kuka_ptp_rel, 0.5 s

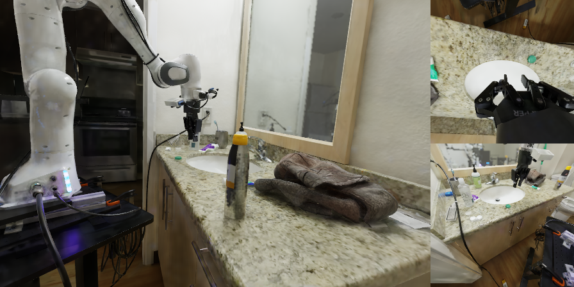R joints -7 -4 -16 -141 2 143 -4, 459 -191 113, 10 0 -100, 37 93 4, 45. Camera -241 -822 242, 80 58 -15, 59 -80 5

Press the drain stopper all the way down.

PTP_REL {A1 -0.57, A2 9.02, A3 0.72, A4 3.52, A5 5.30, A6 10.31, A7 -3.32}
GRIP(29.8)
